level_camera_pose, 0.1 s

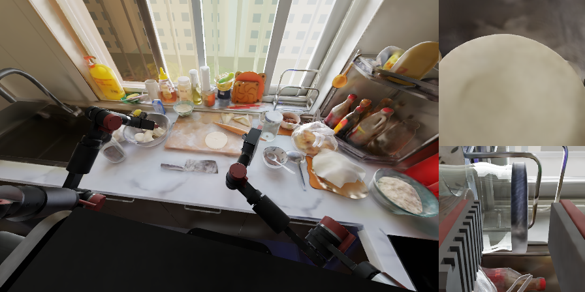R 178 481 497, 46 1 89, 1 -100 0, 25. L -365 529 592, 19 75 64, 96 0 -29, 55. Base. Head 12 50. Camera 625, -1 77 64, 100 1 0
R544620374546501589501400500025 L409632398519575564596500471055 B500500500 E500500

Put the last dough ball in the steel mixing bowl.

R544620374546501589501400500024 L407637398519574564596500471053 B500500501
